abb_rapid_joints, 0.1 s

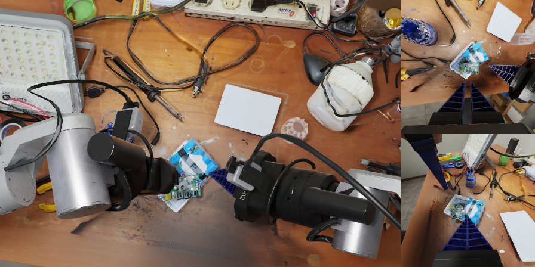R joints -60 -57 96 -110 -43 2 -77, 269 13 72, 12 82 -55, 98 -20 -7, 0. L joints -26 50 -36 -134 56 88 11, 235 101 109, 7 -30 -95, 21 -93 31, 14. Camera 182 24 1011, 17 3 -99, 15 -99 0
T_ROB_R: MoveAbsJ [-59.6,-57.5,96.0,-110.2,-43.3,2.2,-77.5], vmax, fine, tool0;
T_ROB_R: g_MoveTo 0.0;
T_ROB_L: MoveAbsJ [-25.8,50.3,-36.3,-133.7,56.3,87.8,11.4], vmax, fine, tool0;
T_ROB_L: g_MoveTo 13.7;

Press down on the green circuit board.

T_ROB_R: MoveAbsJ [-65.0,-55.7,102.6,-107.7,-43.5,-3.3,-77.7], vmax, fine, tool0;
T_ROB_L: g_MoveTo 12.3;
